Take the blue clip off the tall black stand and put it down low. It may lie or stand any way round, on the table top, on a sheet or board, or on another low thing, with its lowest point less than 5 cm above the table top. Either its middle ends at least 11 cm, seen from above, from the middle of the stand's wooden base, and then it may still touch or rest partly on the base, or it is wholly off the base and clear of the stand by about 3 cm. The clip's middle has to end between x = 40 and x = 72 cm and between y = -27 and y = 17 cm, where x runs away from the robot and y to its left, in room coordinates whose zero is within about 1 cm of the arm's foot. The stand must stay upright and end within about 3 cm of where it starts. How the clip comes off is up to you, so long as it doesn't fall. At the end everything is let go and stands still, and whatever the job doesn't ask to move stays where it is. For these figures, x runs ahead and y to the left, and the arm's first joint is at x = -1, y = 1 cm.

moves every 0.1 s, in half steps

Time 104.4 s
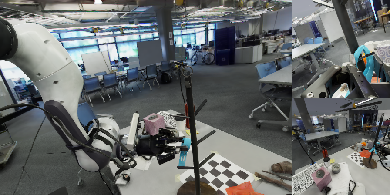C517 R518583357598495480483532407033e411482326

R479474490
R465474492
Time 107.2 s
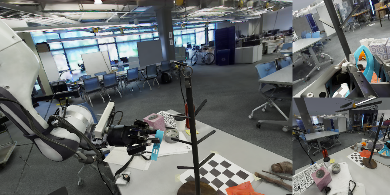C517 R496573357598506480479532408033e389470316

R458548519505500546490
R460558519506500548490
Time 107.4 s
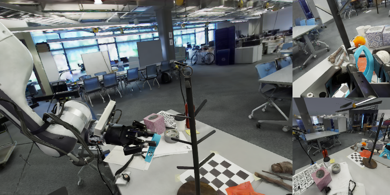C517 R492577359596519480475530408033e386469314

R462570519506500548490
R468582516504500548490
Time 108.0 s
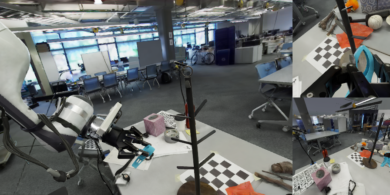C517 R485592363585550483467525409033e386468313

R495590507500502534490
R497598506500502536490
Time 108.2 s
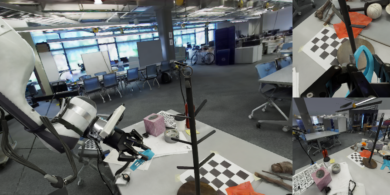C517 R483597364580557484465523409033e388469314

R497606508501502538490
R499598506500502534490
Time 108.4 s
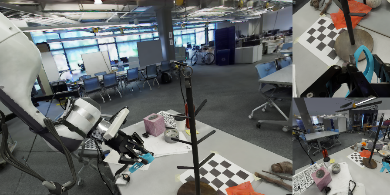C517 R482603366575564484463521409033e392470315

R500606504500502536490
R499612506501502538490
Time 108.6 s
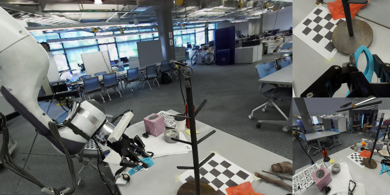C517 R482609367569570485462519410033e396472317

R498606504500502536490
R500610504499502538490
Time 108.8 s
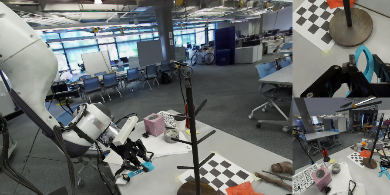C517 R481615368563577486460516410033e400474318

R500616504499502540490
R500606502500502536490
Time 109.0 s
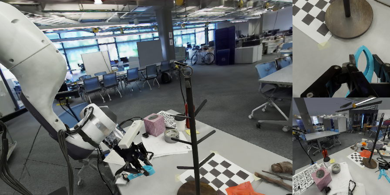C517 R481619368557581486459514410033e404476319

R502614500501500538490
R500620500501500540490
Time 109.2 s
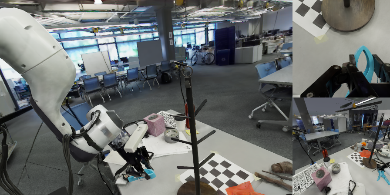C517 R481625369550586487457511410033e409478320

R500608498500500536490
R500606496500500536490
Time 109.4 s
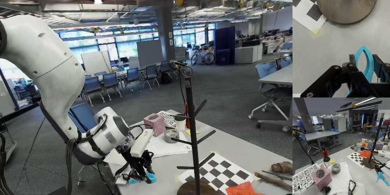C517 R481633369540591488456507410033e415483321

R498598496500500534490
R496590496500500532490
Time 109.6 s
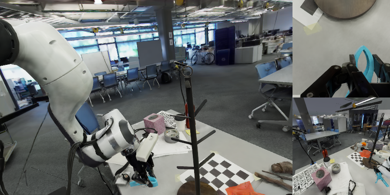C517 R481638369533594488456504411033e419486321

R494582499499498528490
R492566497498498520490
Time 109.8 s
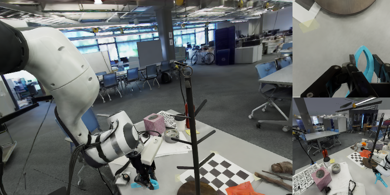C517 R482641370528595489456502410033e423489321

R488560497497498512490
R485554496497500508490
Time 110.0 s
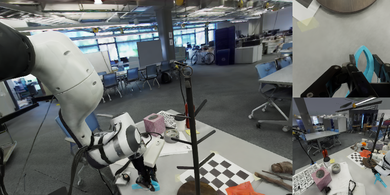C517 R482644370526596489456502410033e425491321

R483552494497500506490
R485550492497500506490
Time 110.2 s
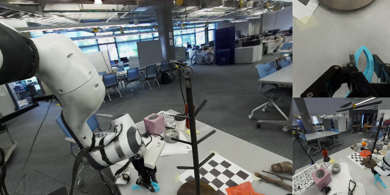C517 R482645370525596489456502410033e426491321

R487546491
R489546489
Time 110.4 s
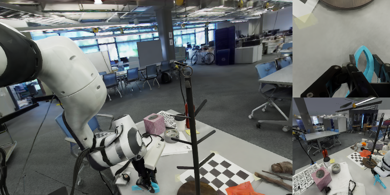C517 R482646371524597490456501410033e427493321

R489548489
R488544487
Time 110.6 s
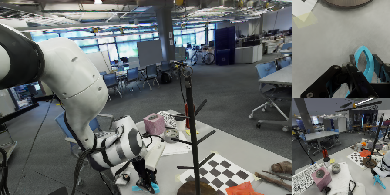C517 R482648371523597490456501410033e427493321

R490540487
R490536485
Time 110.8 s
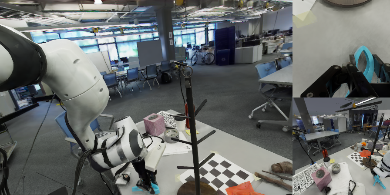C517 R482648371523597490455501410033e428494322

R490532485
R490530485
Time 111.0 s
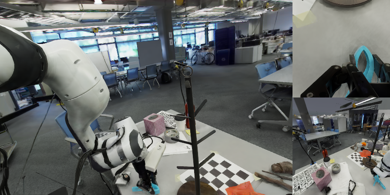C517 R482649371523597490456501410033e428494322

R490528485
R491526489
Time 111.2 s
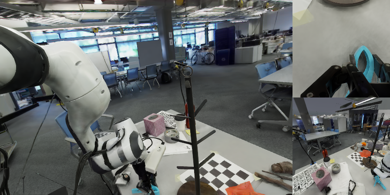C517 R481651370523597489456500410033e429495322

R493518493
R498510498
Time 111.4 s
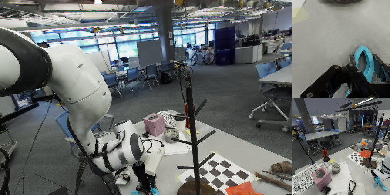C517 R480652369522597488456499410033e429496322

hold
hold
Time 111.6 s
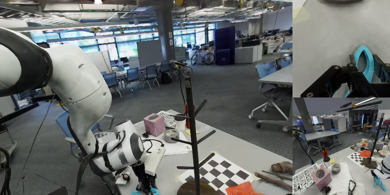C517 R480652369523597488456499410033e429496323

hold
hold
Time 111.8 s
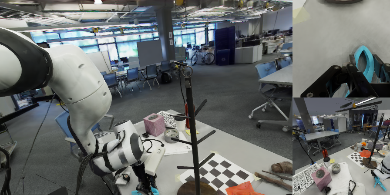C517 R481652369523597488456500410033e429496323

R500500498500500500522
R500500498500500500522
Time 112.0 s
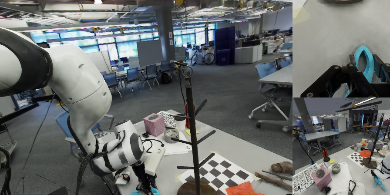C517 R480652369523597488456500410036e429496323

R500500498500500500522
R500500500500500500515
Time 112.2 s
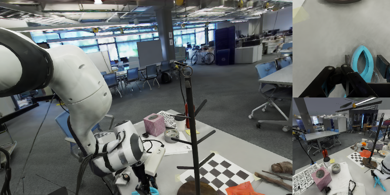C517 R480653369523597488456499410051e430496323

R500498500500500498507
R500496500
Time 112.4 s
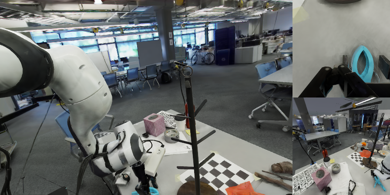C517 R480653369523597488456499410055e430496323

R500496500
R500496500
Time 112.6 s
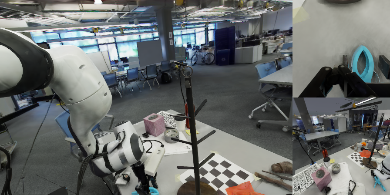C517 R480653369523597488456500410055e430496323

R500496500
R500496500
R500496500
R500496500
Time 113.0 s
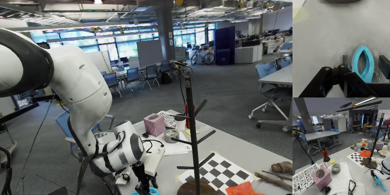C517 R480653369523597488456500410055e430496323

R494472503500500500512
R489448505500500500512
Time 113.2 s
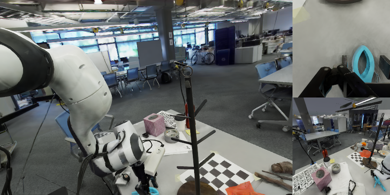C517 R480653369523597488456500410057e429496323

R479410509500500500523
R465380508498500502515
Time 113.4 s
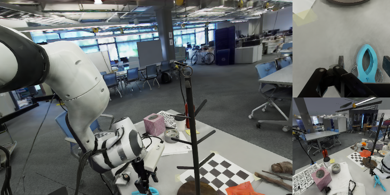C517 R481648373524596490455502411071e427493322

R456364499496500502520
R452360490494498503513
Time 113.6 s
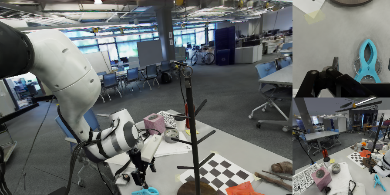C517 R479638375525596491455503411085e422488320

R459398477495498505505
R464438470493498505500
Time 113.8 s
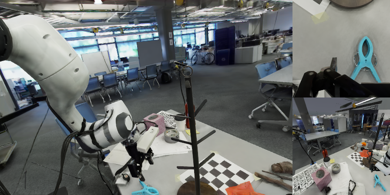C517 R478630376526596490455503411087e416483318

R472474467493498507500
R476496471495498507500
